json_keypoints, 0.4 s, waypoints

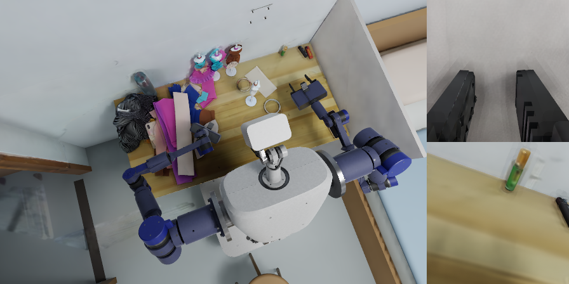R 452 -430 121, 93 0 -36, 10 -95 29, 82. L 377 101 26, 18 -20 -96, -74 -67 0, 17. Camera 96 179 1359, 16 -6 -98, -35 -94 0
{"right": {"points": [340.0, -429.3, 163.7, 446.9, -381.3, 106.3, 457.4, -478.5, 135.4]}, "left": {"points": [355.9, 125.2, 141.5, 363.5, 88.6, 25.9, 391.0, 113.7, 25.8]}}

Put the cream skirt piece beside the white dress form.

{"right": {"points": [340.0, -429.3, 163.5, 446.9, -381.3, 106.4, 457.4, -478.5, 135.4]}, "left": {"points": [355.0, 108.1, 139.3, 364.4, 71.6, 23.9, 391.0, 96.3, 24.0]}}
